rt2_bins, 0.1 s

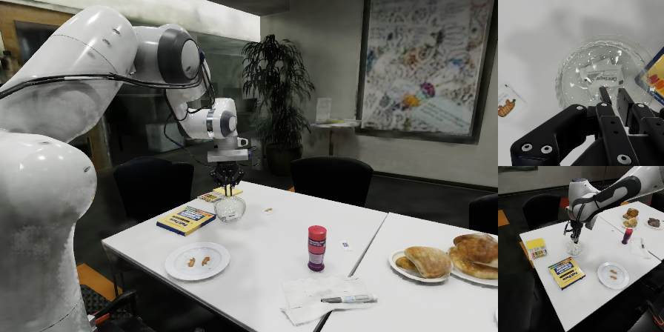R 689 200 114, -2 -2 -100, -56 83 0, 15. Camera -108 -440 509, 79 54 -28, 56 -83 -3

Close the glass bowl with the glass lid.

0 128 128 128 128 128 128 255
